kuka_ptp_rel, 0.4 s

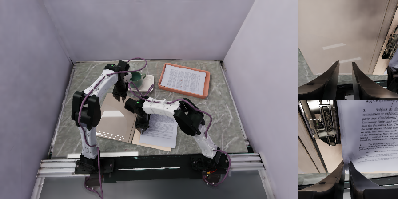R joints 57 127 96 -59 0 69, 191 54 26, -1 0 -100, -20 -98 1, 8. L joints -21 115 99 -67 -1 -7, 357 172 116, 13 -3 -99, -23 -97 0, 24. Camera -180 31 957, 53 -2 -85, -3 -100 1

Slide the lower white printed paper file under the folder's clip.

R: PTP_REL {A1 1.48, A2 1.71, A3 2.72, A4 -1.05, A5 -0.02, A6 1.45}
R: GRIP(0.0)
L: GRIP(23.6)
